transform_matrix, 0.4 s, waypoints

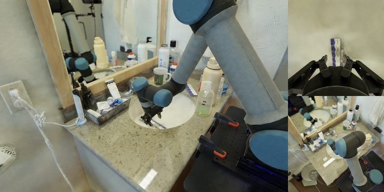R 514 -21 -97, -11 -33 -94, 24 91 -35, 62. Camera 121 582 499, 53 -67 -51, -79 -62 0
matrix: -0.964 0.243 -0.109 0.514 0.265 0.906 -0.328 -0.021 0.019 -0.345 -0.938 -0.097; gripper: 0.062

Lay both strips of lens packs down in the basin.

matrix: -0.964 0.243 -0.108 0.517 0.265 0.906 -0.329 -0.007 0.018 -0.346 -0.938 -0.057
